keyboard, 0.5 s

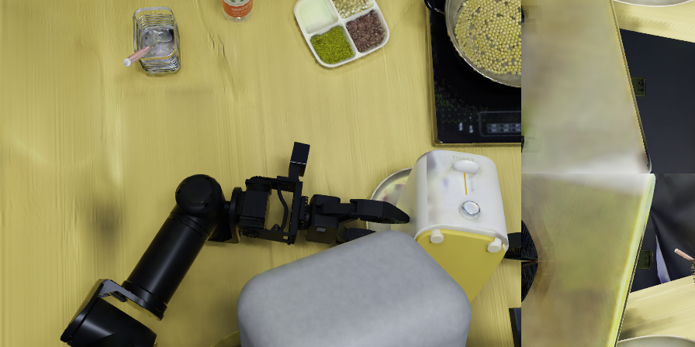R 380 959 63, -99 1 12, -2 97 -26, 0. L 239 962 83, 99 1 -14, 4 -96 26, 92. Camera 1143, 0 98 18, 100 0 0

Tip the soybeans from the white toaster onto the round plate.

R> a1 f6 i19 q1 l2 L> d1 f4 s1 i19 e1 l3
